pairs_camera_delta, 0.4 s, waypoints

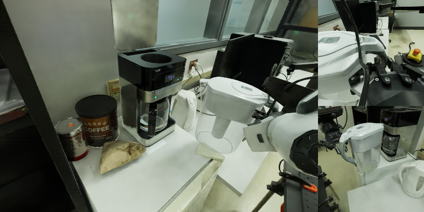R 372 43 504, 46 -6 89, 82 42 -39, 26. Camera 645, 8 -83 -55

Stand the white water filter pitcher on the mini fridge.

position x=-139 y=+39 z=-68 rotation rx=-0.1 ry=-4.9 rz=-3.8 grip=-26
